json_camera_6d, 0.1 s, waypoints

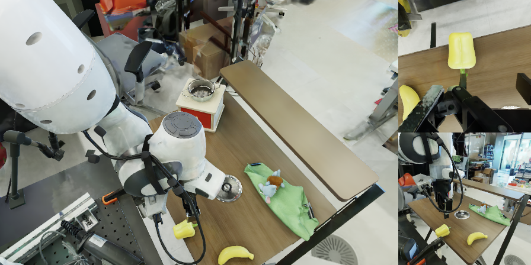R -32 202 760, -1 63 77, -29 -74 61, 65. Camera 807, 0 -63 -78
{"arm": {"position": [-0.032, 0.202, 0.760], "rotation": [-0.957, 0.219, -0.188, -0.289, -0.742, 0.606], "gripper": 0.065}}

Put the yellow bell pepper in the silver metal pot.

{"arm": {"position": [-0.038, 0.240, 0.749], "rotation": [-0.972, 0.187, -0.145, -0.236, -0.754, 0.612], "gripper": 0.066}}
